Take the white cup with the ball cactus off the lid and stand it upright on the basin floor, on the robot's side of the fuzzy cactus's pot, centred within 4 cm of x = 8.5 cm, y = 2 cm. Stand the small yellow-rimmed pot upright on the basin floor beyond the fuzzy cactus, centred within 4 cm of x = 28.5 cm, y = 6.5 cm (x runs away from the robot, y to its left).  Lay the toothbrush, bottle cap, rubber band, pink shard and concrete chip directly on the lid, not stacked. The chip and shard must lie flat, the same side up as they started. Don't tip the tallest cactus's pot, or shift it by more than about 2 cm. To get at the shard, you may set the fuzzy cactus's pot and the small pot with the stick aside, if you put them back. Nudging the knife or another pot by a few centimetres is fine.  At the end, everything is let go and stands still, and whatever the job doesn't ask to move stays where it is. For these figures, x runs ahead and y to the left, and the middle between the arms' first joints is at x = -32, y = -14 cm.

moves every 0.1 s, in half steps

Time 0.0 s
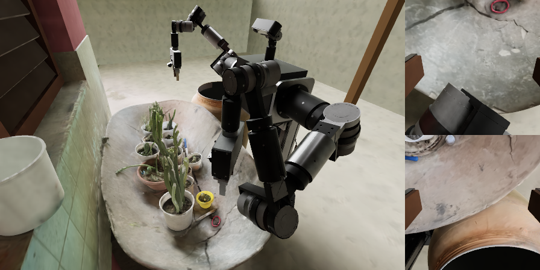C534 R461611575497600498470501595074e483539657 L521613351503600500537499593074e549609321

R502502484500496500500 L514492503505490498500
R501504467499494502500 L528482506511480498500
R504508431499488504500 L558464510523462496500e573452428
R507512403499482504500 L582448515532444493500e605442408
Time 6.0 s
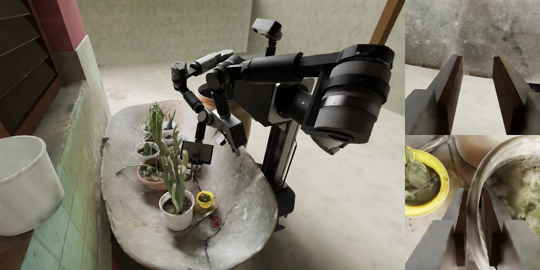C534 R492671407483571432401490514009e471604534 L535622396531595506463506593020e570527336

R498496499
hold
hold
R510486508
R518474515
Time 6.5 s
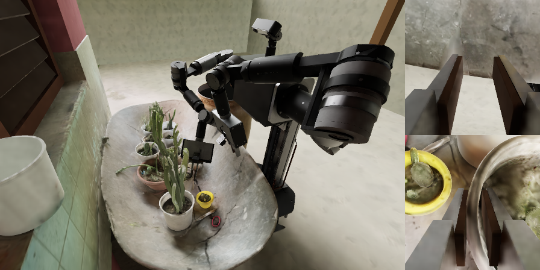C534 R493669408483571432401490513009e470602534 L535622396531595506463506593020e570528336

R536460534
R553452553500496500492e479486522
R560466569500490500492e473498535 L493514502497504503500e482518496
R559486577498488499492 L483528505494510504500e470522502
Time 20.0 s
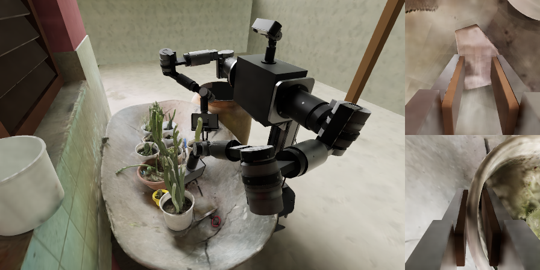C534 R507663458502571430401490487009e449594571 L481693416479597515575506566020e535579342

L501486504475474480526e459468583
L501486504475472480520
L499490508483482488512
L498494506490490492506
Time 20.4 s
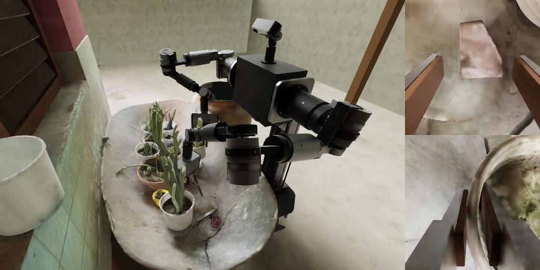C534 R507663458502571430401490487009e449594571 L481691416490599498564508577047e528574356

L499496502495494496500
hold
hold
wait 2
L503508499500494500500
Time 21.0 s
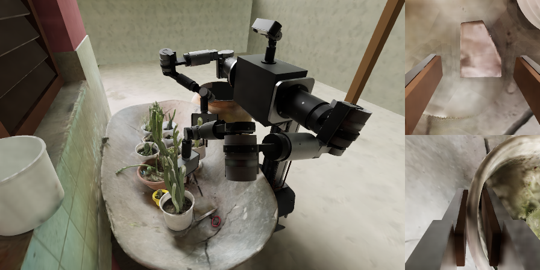C534 R507663458502571430401490487009e449594571 L481691417491599496562509578048e528574358

L503518499500488500500
L503522499500490500500
L503520499
L503516499
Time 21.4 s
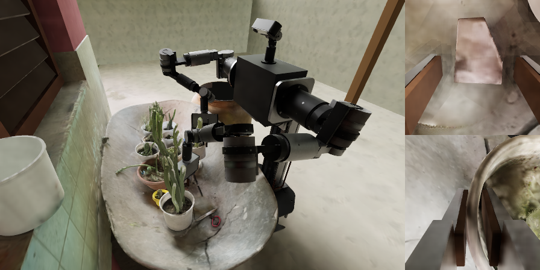C534 R507663458502571430401490487009e449594571 L482695416491599496557509581048e527576359

L500512500
L500508500
L500506500
hold
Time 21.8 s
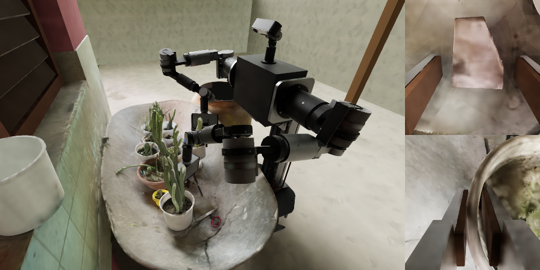C534 R507663458502571430401490487009e449594571 L482696416491599496557509581048e527577359

hold
hold
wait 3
L500502500500498500481
L500502500500498500481
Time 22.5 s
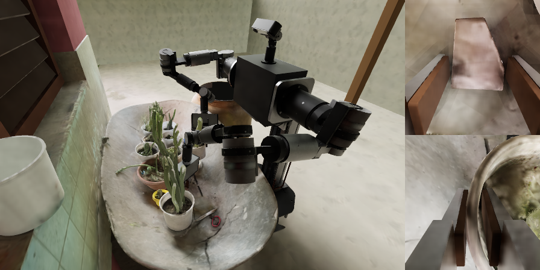C534 R507663458502571430401490487009e449594571 L482696416491599496557509582036e527577359

L502500501500500500492
L500498500
hold
hold
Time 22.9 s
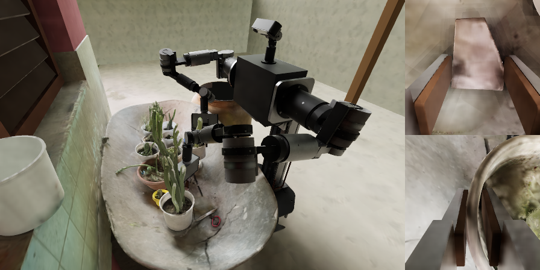C534 R507663458502571430401490487009e449594571 L482696416491599496557509582034e527576359

L504490499500500500506
L507478498
L507476498
L506478500
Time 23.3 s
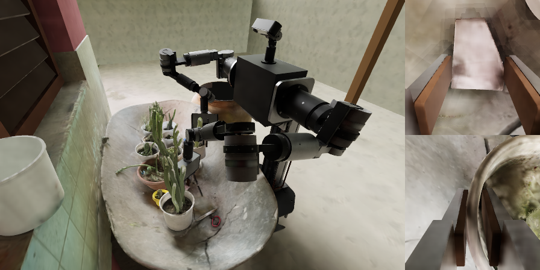C534 R507663458502571430401490487009e449594571 L483692416491599496557509582034e528574358

L504488501
L500496500
hold
hold
L510494497501510498500
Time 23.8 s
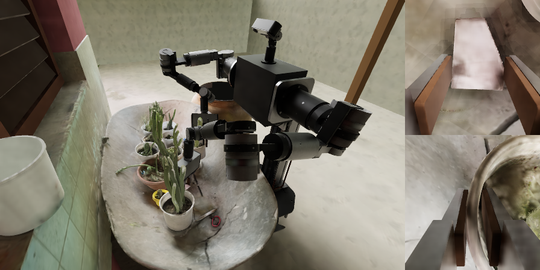C534 R507663458502571430401490487009e449594571 L484691416491600496558509581034e528573357

L519490494501520496500
L538480488503538492500
L555470482502554488500
R502500484500504500492e506482477 L563466474504562484500
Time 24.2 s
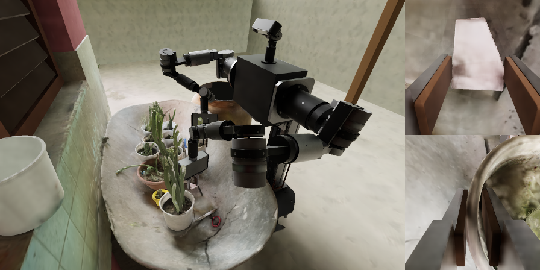C534 R507663458501571430401490488009e450593569 L494686413498600499582502557034e532571349

R502500465500506500492e513482458 L562466469505566485500
R505496432500510500492 L570464449505526487500
R506496407500516500492 L578462430501486485500
R508496396500516500492 L567466431498478487500
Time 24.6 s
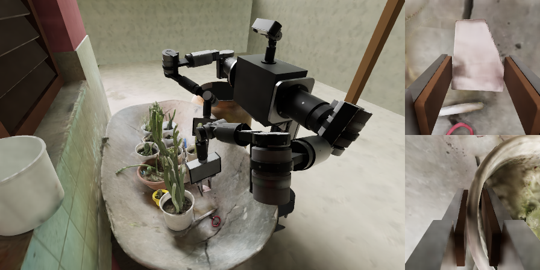C534 R507662442494571430401490498009e456592555 L509678401509600501588491546034e541567336

R506498396500516500492 L554474439499482491500
R491500397500516500492 L535484457500488494500
R478502401500514500492 L520490473499492496500
R460508411500514500492 L509494488
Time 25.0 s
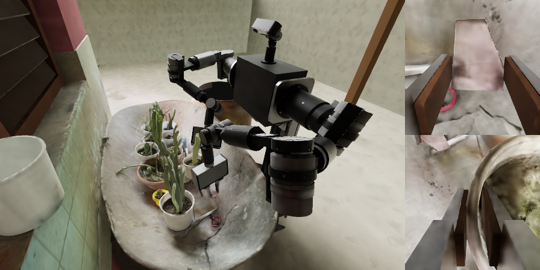C534 R503662420486571431401490510009e465595540 L516675393513599502584488553034e548566329

R446516419500514500492e534536459 Le506516489
R448538437500506500492e524552475 Le504520489
R458556453
R470558472
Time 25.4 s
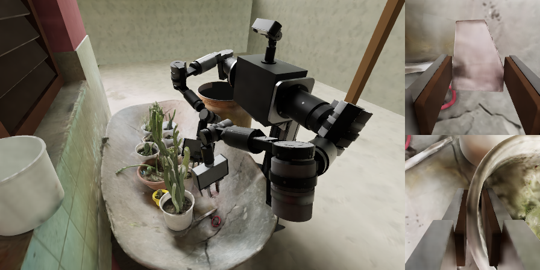C534 R493671408483571432401490514009e470604534 L516675393513599502584488553034e548568327

R486556486
R495544496e510550502
R500532500e508548503
R500524500 Le503516491
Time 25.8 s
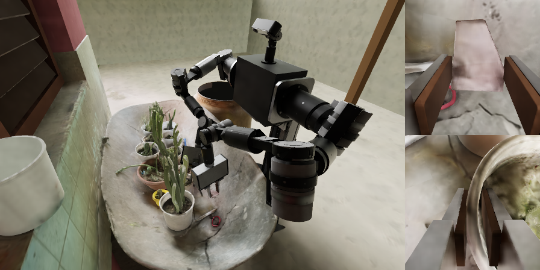C534 R491679406483571432401490514009e472612534 L516675393513599501584488553034e548568327

R500520500 Le503520491
R500510500
hold
Re502510501
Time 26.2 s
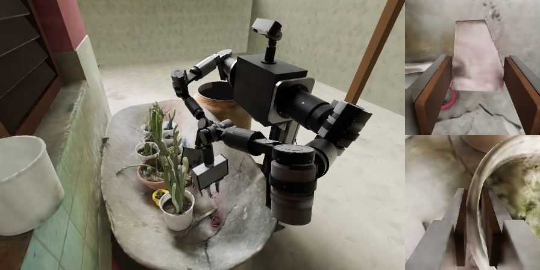C534 R491681406483571432401490514009e472614534 L516675393513599502584488553034e549569326

Re502510501
hold
hold
hold
hold
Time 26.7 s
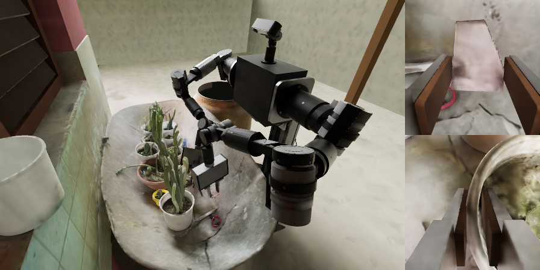C534 R491681406483571432401490514009e473615534 L516675393513599502584488553034e549570326

R500500500500500500514
R500500500500500500512
R500500500500500500505
hold
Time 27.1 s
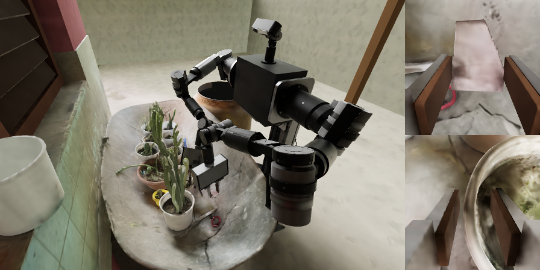C534 R491681406483571432401490514021e472614535 L516675393513599502584488553034e549570326

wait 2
R504490512
R509478522
R512460538
R515448552
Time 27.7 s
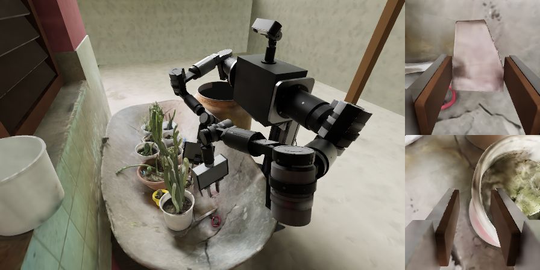C534 R494675413483571432401490513021e468611538 L516675393513599502584488553034e549570326

R511444570506500500500e463468538
R506444585513498500500e462456541
R499442597517494500500
R495442607519494500500
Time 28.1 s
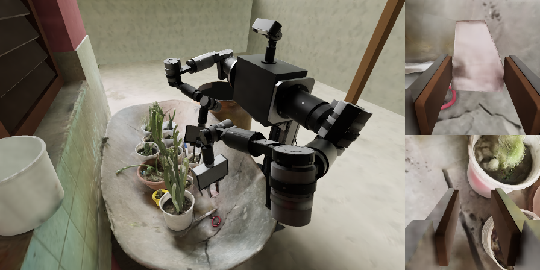C534 R495663433485578440401489510021e460600548 L516675393513599502584488553034e549570326

R492444610519494500500
R490446611519494500500
R474462612515494501500
R463478614513494500500
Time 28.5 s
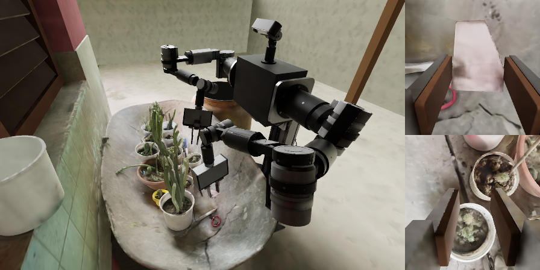C534 R492655457488586450401488503021e452587563 L516675393513599502584488553034e549570326

R450498614508494501500e465458609
R444512609504492501500e470468619
R439520610506494502500
R437522609506494500500
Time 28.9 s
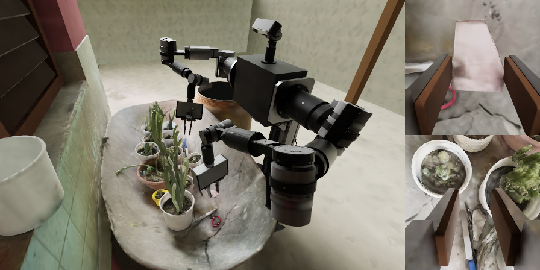C534 R481657481490588453401487496021e447581588 L516675393513599502584488553034e549570326

R437522609504494499500
R439522610504494499500
R446520595504494501500e514446603
R453516583504496501500e522422580
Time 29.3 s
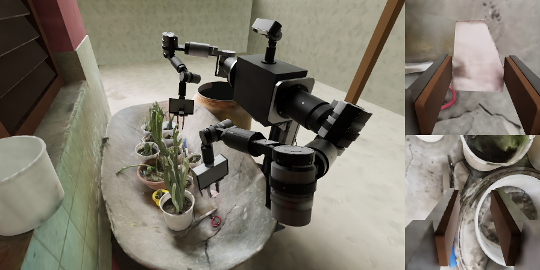C534 R470662502493589455401487490021e447576612 L516675393513599502584488553034e549570326

R464510559
R477506534502500501500
R490502516e507478509
R499500504e505480498
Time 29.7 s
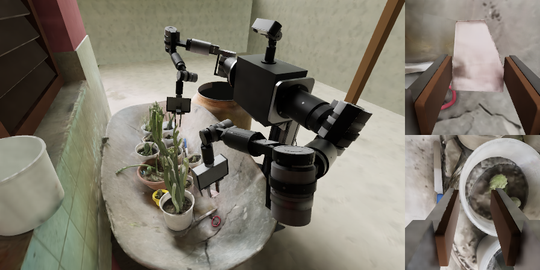C534 R466663509493590456401487489021e450569618 L516675393513599502584488553034e549570326

hold
hold
hold
R503514499
R506528496
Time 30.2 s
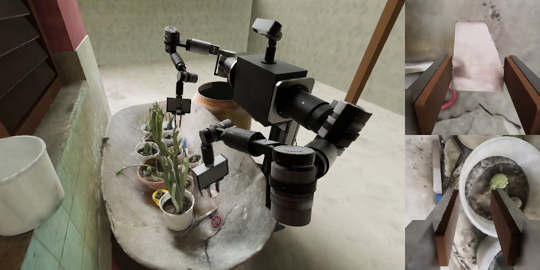C534 R466665508493590456401487490021e449570617 L516675393513599502584488553034e549570326

R510546495e494500470
R511558493e494502464
R505548493
R503538491
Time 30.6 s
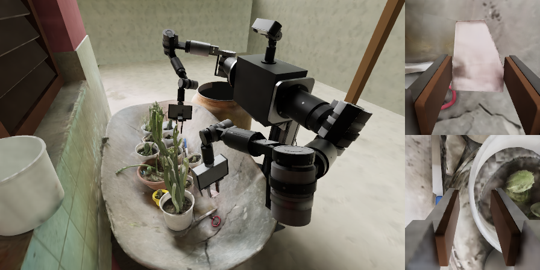C534 R467675507493590456401487489021e448572612 L516675393513599502584488553034e549570326

R500528489e498498471
R500524489e500486470
R498512495502500501479
R500502500500500500479
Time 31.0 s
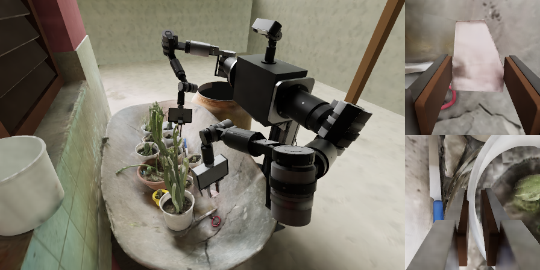C534 R467678505493590456401487490007e447571607 L516675393513599502584488553034e549570326

R500500500500500500494
R500500500500500500494
R500500500500500500494
hold
hold
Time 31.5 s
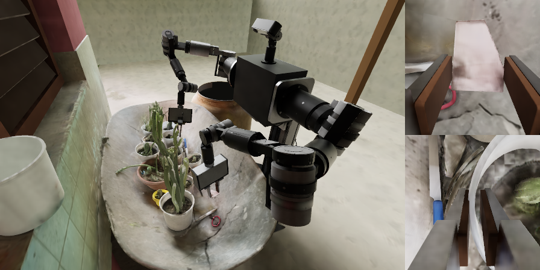C534 R467678505493590456401487490007e448571607 L516675393513599502584488553034e549570326

R500488500
R500478500
R499462497
R499450497e520428492
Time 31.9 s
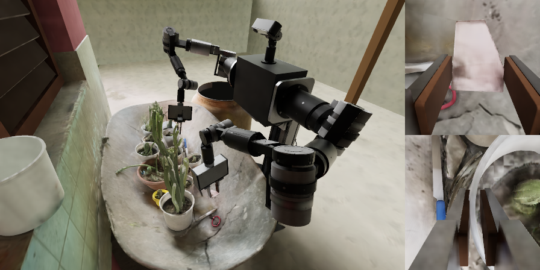C534 R468673505493590457401488490006e449566608 L516675393513599502584488553034e549570326

R498460499e521430488
R496474501
R498488499
R501496498
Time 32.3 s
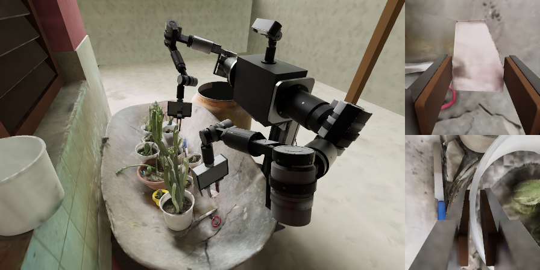C534 R467668505493590457401487490006e452557607 L516675393513599502584488553034e549570326

hold
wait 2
R511488493
R524478487500498500495
R547462470500496500495
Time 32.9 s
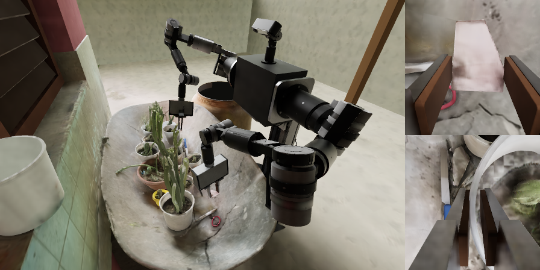C534 R471665503493590457401488489006e453555603 L516675393513599502584488553034e549570326

R565448455500494500495e526440439
R575452440499492502495e529442419
R574462429499494502495
R577478417500494500495
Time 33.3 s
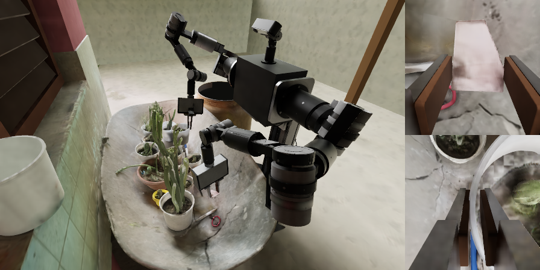C534 R487656489495590456402487485006e458546587 L516675393513599502584488553034e549570326

R575490410500492500495
R572498407500492500495
R571502404500494500495e537502390
R563506402500494500495e538510395
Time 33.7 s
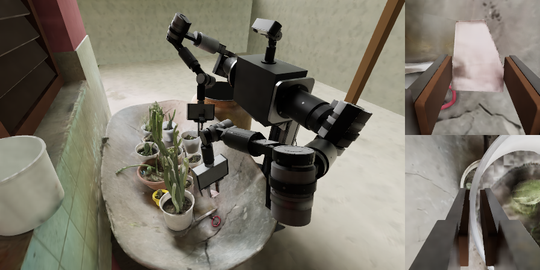C534 R501655469497590456403487480006e464547564 L516675393513599502584488553034e549570326

R554508403
R548514402500496500495
R542518400500494500495
R537522403e523564423
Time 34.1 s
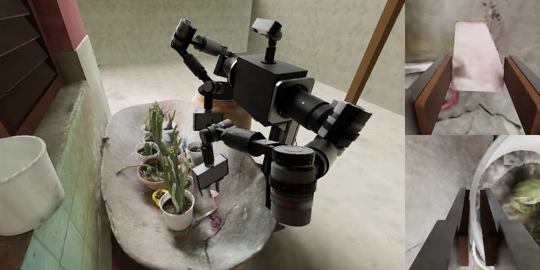C534 R510658448498590456403486478006e471554545 L516675393513599502584488553034e549570326

R534524406500496500495e519574428
R522532427499496491495
R506540447499498485495
R489546464498500482495
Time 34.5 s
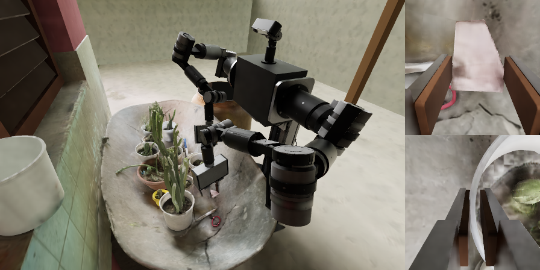C534 R513665433505589455403493475006e472568536 L516675393513599502584488553034e549570326

R485550477496500482495e466590511
R486540491498500489495e473574511
R495528496
R499522497
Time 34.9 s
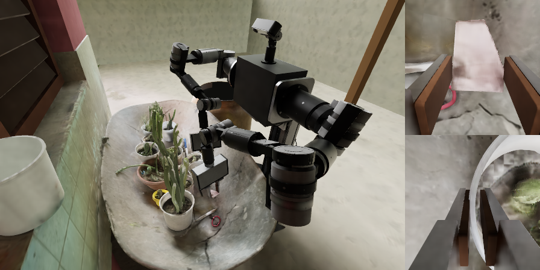C534 R511673431511588454403500476006e468580538 L516675393513599502584488553034e549570326

R500520500
R500510500e495522502
Re495516502
hold
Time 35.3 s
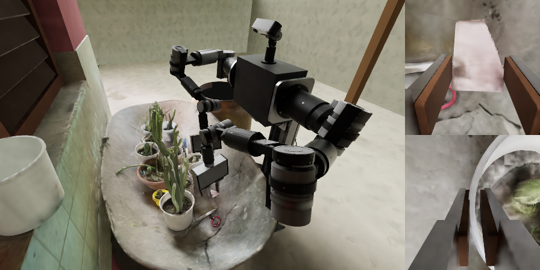C534 R511674431511588454403500475006e467583537 L516675393513599502584488553034e549570326

hold
hold
R499502502500500500517
R499502502500500500517
R500502500500500500507
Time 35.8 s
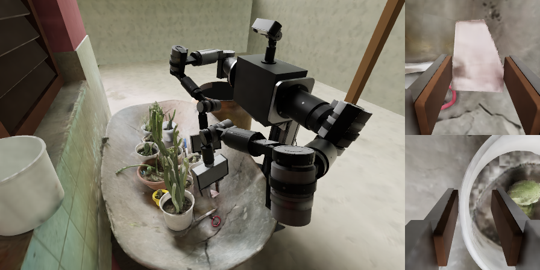C534 R511675431511588454403500475022e467583538 L516675393513599502584488553034e549570326

hold
hold
hold
R497484509
R496468518
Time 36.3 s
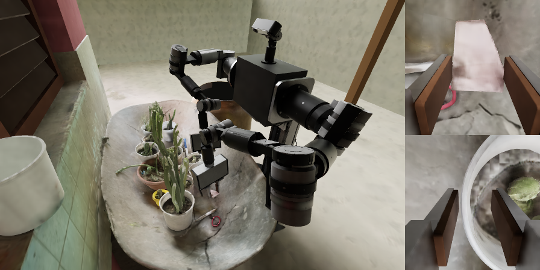C534 R511673432511588454403500475022e466581539 L516675393513599502584488553034e549570326

R486446533503508499500
R476430549504512499500
R455430571513536500500 Le503516492
R440438589522562497500e493428542 Le503518491
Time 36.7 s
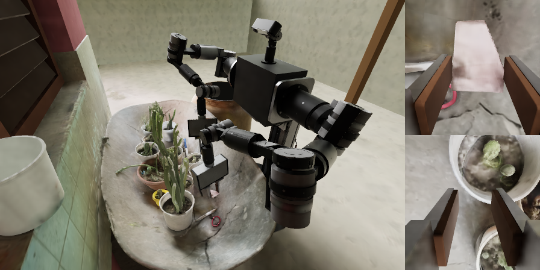C534 R504660446503592460400502497022e464568547 L516675393513599501584488553034e548571326

R436440596524568498500e497434539 L499494515
R437442598524566498500 L499484527499500502500
R446450597521568495500 L493464559498500506500
R452460598515572493500 L493448585495500507500
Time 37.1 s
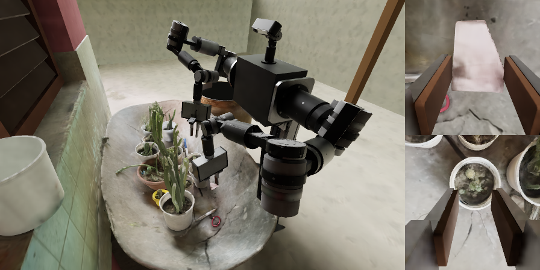C534 R491649467490597479413502549022e463555557 L515670402511599501584490554034e544567333

R460468598510574491505 L485446601494502506500
R467474599506574489505 L480448610495502509500
R470478602504574489506 L469464614503500510500
R472480602505576487500 L460476615509498510500
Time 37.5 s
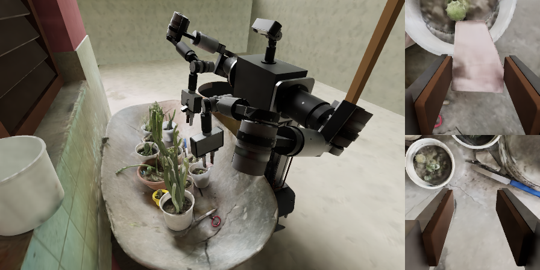C534 R485644489490599490454504589030e462545572 L510661426505600500584496554034e535560351

R472480602505576487505 L455490613512498509500
R472480602504574489500 L449498613512498509500
R472482602506574489505 L449500613512498509500
R474486601507576488500 L449500613514498509500
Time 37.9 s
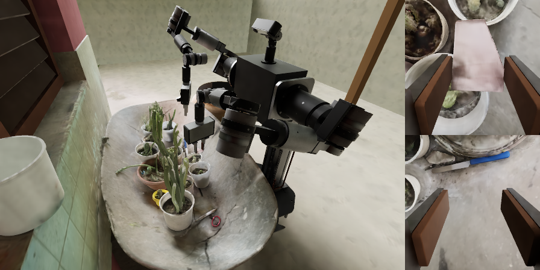C534 R479640511497600499511502599036e462539590 L498660450498599510583497556034e528562367

R479492599502576488500 L445508610514498509500
R482498596502576488500e519470594 L442514607514498509500
R488506591502576488500e523470589 L437524603518498515500
R490510588500576489500 L432532599520498520500
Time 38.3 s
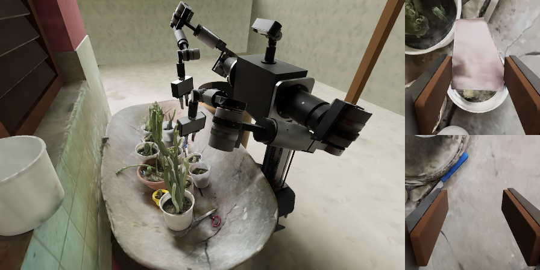C534 R476641532506600500564497576037e465534610 L484664473486597522582499557034e523569381

R490518581499576491500 L431538592520498520500
R489524577500576489500 L429540589520498520500
R479544575496574488500 L428542587520498520500
R468560571493572489500e520510580 L429544589520498520500
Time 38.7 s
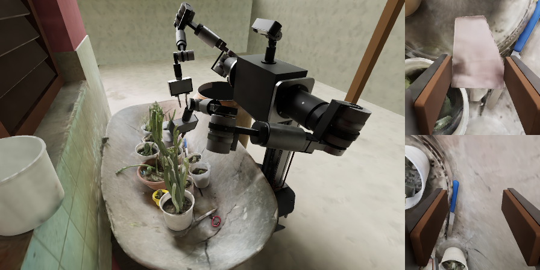C534 R472649547512599492595491529037e468536628 L467672493470588537582503558034e521579391

R456582558491566490500e507522562 L437546579519498519500
R441600547488562493500 L443548569519498519500
R439610529491554495500 L456552552512498509500
R438612514495546496500 L467558539
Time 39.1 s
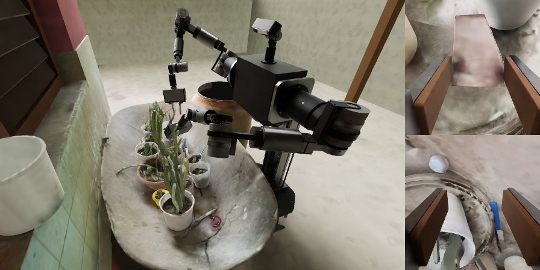C534 R459670555509597479598487486037e465544635 L455683506461580545581506559034e520592401

R446600497500534500500 L471558532
R452588487506524502500 L478558526e510576538
R468560488506514500500 L488544517e509564522
R484538492503508499500e483510460 L497530509
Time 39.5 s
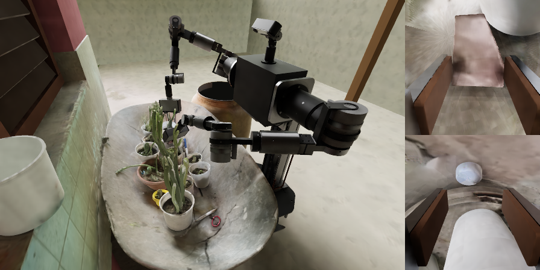C534 R450685553506598480595488470037e458551627 L451693510461580545581506559034e521604408

R491518495e494498476 L498522506
R497504501 L499520504
L501512503
L502506501e503518497
